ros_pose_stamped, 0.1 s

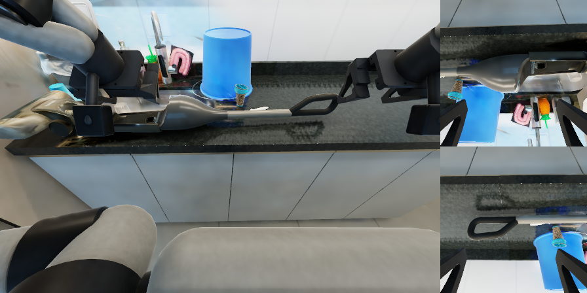R 375 -236 255, 50 -1 -86, 0 100 -1, 89. L 374 234 253, 50 -1 -87, 1 100 0, 89. Base. Camera 63 58 431, 70 0 -71, 0 -100 0
right_pose: {position: {x: 0.3753, y: -0.2363, z: 0.2553}, orientation: {x: 0.001, y: 0.966, z: -0.003, w: 0.260}}
right_gripper: {position: 0.0893}
left_pose: {position: {x: 0.3740, y: 0.2342, z: 0.2531}, orientation: {x: 0.004, y: 0.966, z: -0.003, w: 0.259}}
left_gripper: {position: 0.0892}
base: {forward: 0.0000, left: 0.0000, turn_left: 0.000}

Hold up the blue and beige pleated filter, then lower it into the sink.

right_pose: {position: {x: 0.3752, y: -0.2361, z: 0.2553}, orientation: {x: 0.000, y: 0.966, z: -0.003, w: 0.260}}
left_pose: {position: {x: 0.3740, y: 0.2340, z: 0.2530}, orientation: {x: 0.004, y: 0.966, z: -0.003, w: 0.259}}
left_gripper: {position: 0.0890}
base: {forward: 0.0094, left: -0.0031, turn_left: 0.000}
